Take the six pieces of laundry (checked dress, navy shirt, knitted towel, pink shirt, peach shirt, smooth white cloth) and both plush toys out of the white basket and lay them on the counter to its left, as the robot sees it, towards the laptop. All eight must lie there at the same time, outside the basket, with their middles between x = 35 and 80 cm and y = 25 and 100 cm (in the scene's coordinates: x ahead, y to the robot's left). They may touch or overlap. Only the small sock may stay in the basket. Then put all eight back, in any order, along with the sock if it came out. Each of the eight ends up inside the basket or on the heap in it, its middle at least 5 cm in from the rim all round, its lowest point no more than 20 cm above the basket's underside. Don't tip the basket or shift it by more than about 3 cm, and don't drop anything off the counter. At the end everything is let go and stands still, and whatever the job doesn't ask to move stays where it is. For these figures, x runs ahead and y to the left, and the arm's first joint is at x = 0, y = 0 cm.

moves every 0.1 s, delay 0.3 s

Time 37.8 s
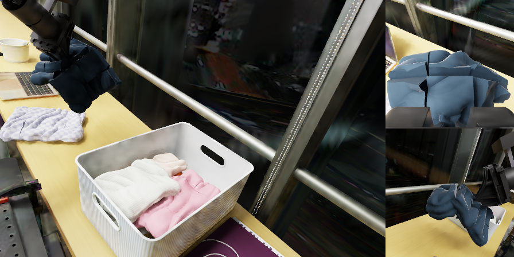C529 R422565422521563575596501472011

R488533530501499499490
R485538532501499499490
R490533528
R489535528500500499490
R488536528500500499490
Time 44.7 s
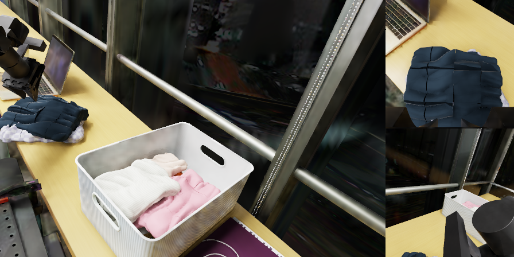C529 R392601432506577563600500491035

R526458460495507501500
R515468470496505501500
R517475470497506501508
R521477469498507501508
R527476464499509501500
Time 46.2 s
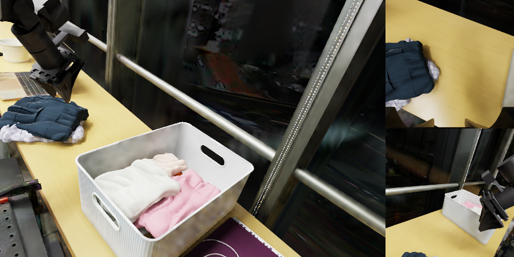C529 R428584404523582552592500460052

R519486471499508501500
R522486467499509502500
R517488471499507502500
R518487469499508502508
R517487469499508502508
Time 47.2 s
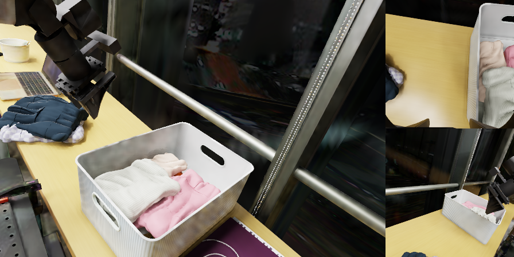C529 R453581385535583544579500439060

R517480476500506501500
R519481477501506501508
R519484477500506501508
R524487474499507502505
R518491479499505503500
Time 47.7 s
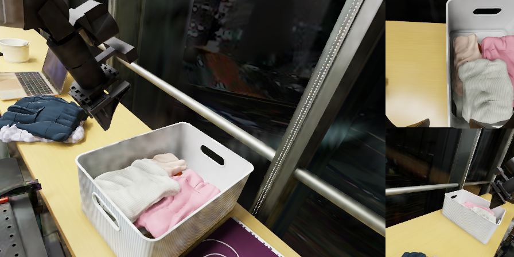C529 R464578375539583540572500430063

R517497480498505503500
R513504482497504505500
R512506484497504506500
R513505485497503505500
R509503487497502505500
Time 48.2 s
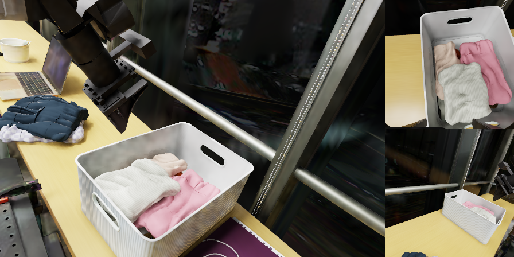C529 R474572366545581537564500423069

R505503490498501505505
R502503492498501505505
R500504493498500505500
R501504493498500504500
R501505493498500504500
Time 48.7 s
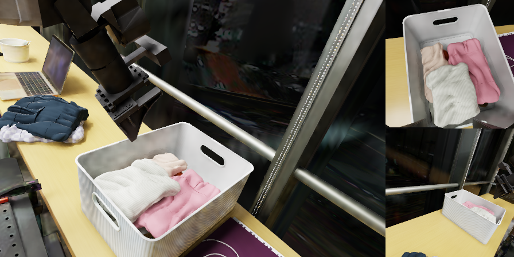C529 R481572361547582533558500419073

R502505494498500504500
R502504495498500504500
R499504497498500504500
R496505498498499504500
R494505499498498504500
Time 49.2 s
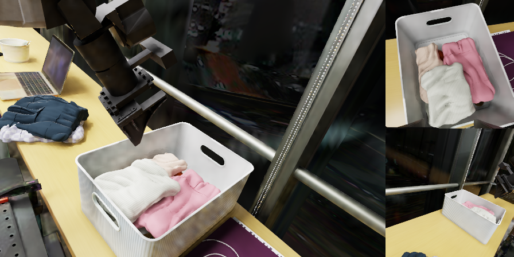C529 R484572359548582532556500417073

R494505500498498504500
R494505500498498504500
R494505500498498504500
R495504500499498504500
R496503500499499503500
R497502501
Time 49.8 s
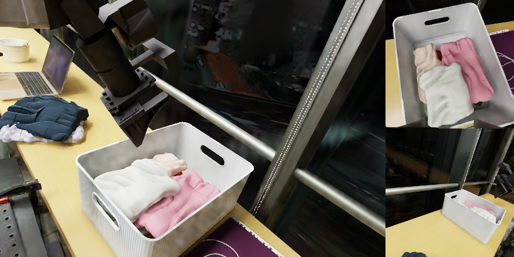C529 R484572358547583531556500417073

R498500502
R499500502
R500499503
R501499502
R501499502
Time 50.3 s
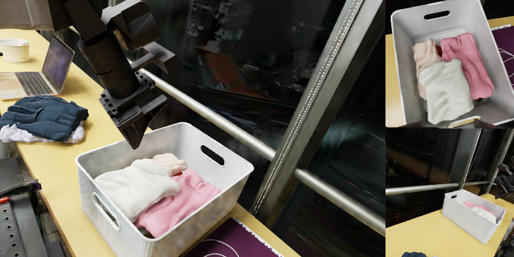C529 R482573357544585530556500417073

hold
hold
hold
R507514500498496500500
R514527500497493501500
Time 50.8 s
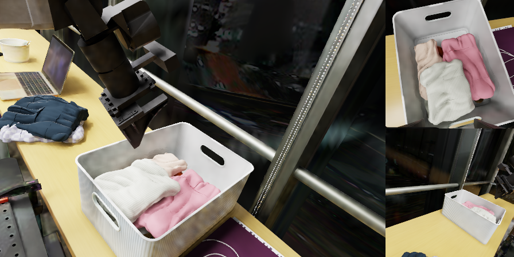C529 R483573358544584531557500418073

R514528500497493501500
R520535499496492501500
R524535500497491500500
R527537501497490499500
R529538503498490498500
R529535504498490497500
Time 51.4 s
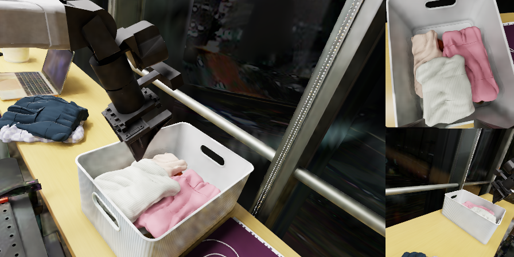C529 R485584357536589529564499423073

R527529505499491496500
R524528506500493496500
R521529506500496496500
R519530506501498497500
R518531506501499497500
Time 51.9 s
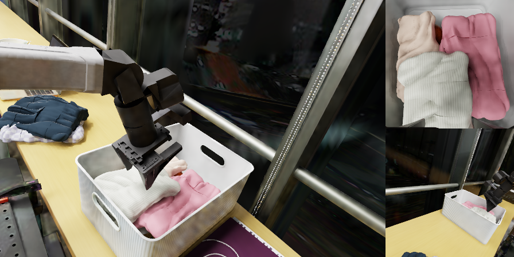C529 R491602357528592526572498431073

R516528505500499498500
R515526506
R513518506501500497460
R509514506501500497460
R507511507502500498460
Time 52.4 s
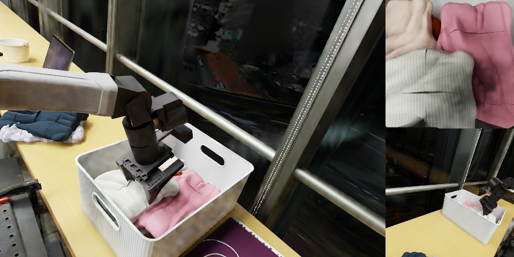C529 R494612357526593525574497433073

R507510507502500498460
R507510507502500498460
R506510508502500498460
R507501507503500497490
R507492506504501496490
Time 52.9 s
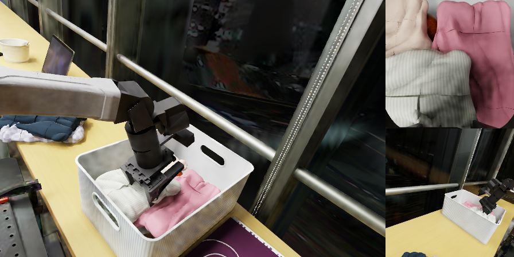C529 R495613357527593524574496433057

R507478506505501494490
R507464506507500492490
R506457506507500492490
R506450507508500491490
R506451507508500491490
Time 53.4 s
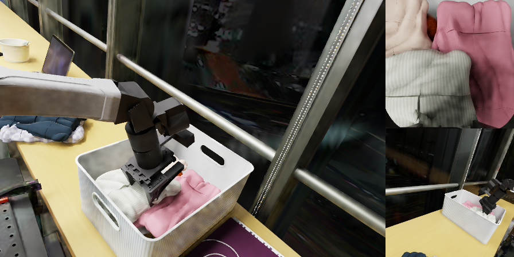C529 R495613357527593525574496433057

R506452507508500491490
R506452507508500491490
R506453507508500491490
R505453507507500491490
R505454506507500491490
R505457505506501492460
R503470502504501494460
R499484499501501498460
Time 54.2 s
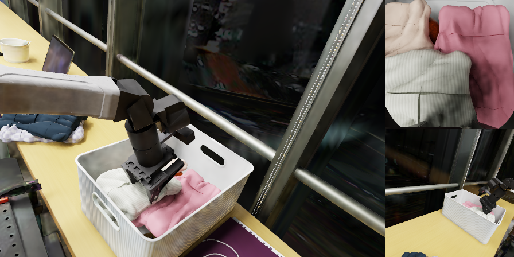C529 R495608358529591528574497433048

R497493498500501500460
R497499497
R496501497
R497501497
R497501497
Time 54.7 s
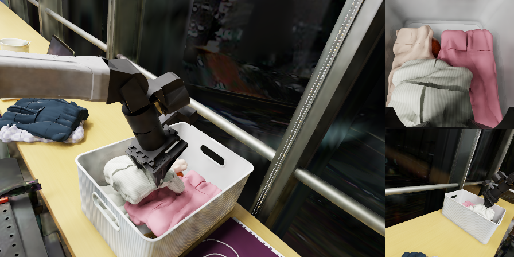C529 R497601360535588532574495433048

R497501497
R497501497
R497501497
R497501498
R497501498
R497501498
R498501498
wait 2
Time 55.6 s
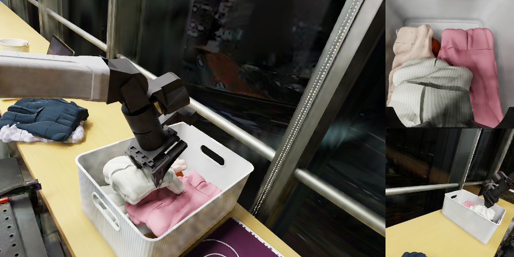C529 R497601359534588532574496433048

hold
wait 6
R500485502503501497490
R498470504506503494490
R496449509510504490490
R498431516515505485490
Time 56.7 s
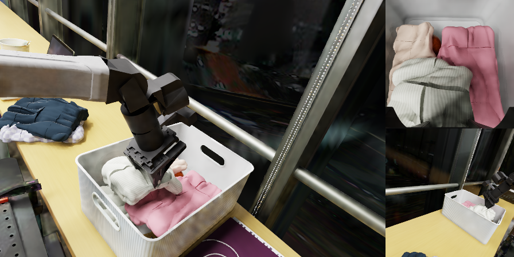C529 R496601359533589531574496433048

R495427528517504482490
R487431538517502482490
R482453544514499487490
R481472544511497491490
R483487540508497494490
